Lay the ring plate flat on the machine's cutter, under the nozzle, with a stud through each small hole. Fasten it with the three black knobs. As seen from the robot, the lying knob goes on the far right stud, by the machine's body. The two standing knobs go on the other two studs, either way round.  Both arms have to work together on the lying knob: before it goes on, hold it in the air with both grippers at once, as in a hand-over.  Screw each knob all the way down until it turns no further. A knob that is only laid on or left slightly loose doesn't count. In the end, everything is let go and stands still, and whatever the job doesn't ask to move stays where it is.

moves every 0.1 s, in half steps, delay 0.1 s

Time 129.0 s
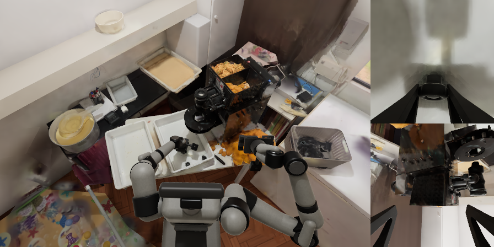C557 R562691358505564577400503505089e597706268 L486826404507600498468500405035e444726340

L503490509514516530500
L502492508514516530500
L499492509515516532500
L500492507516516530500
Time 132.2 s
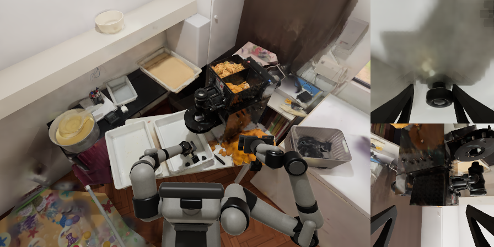C557 R562691358505564577400503505089e597706268 L490827404489597522413502450049e448721343

L487498506
L492498504
L492496504
L494496506
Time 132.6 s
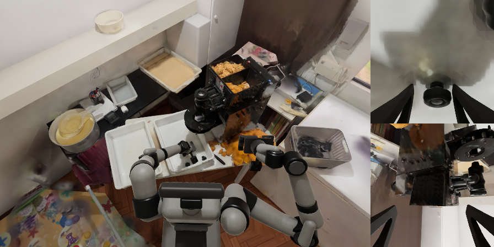C557 R562691358505564577400503505089e597706268 L489827404489597523413502452049e447720343

L494496506
L497496505
hold
hold
hold
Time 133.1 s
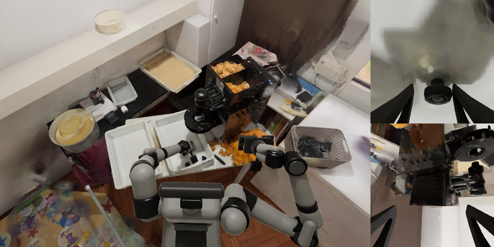C557 R562691358505564577400503505089e597706268 L489826405489597523412502452049e447720343

L494502501
L489502502
L488502504
L489500505
L496500502
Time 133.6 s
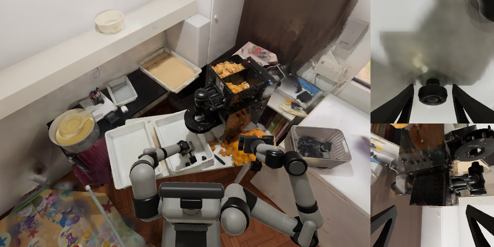C557 R562691358505564577400503505089e597706268 L487827405488597523412500452049e446720343

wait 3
L503498502
L505498503
L505498503500500500494
L501500503500500500494
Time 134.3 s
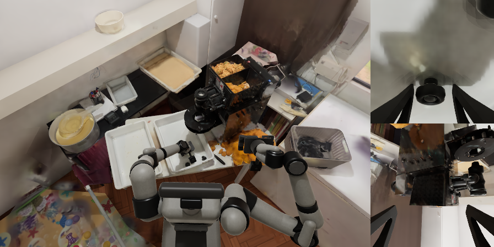C557 R562691358505564577400503505089e597706268 L486827405488597523412500452047e446720343

L503498502500500500488
L503498502500500500488
L502498501500500500488
L500500500500500500488
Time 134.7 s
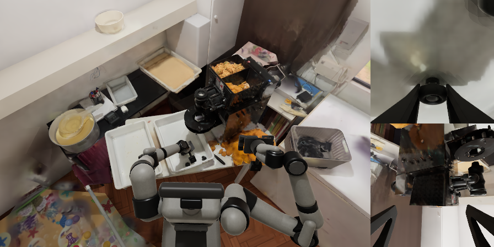C557 R562691358505564577400503505089e597706268 L487827405488597523412501452031e447720343

L500500500500500500488
L500500500500500500488
L500500500500500500494
L500500500500500500494
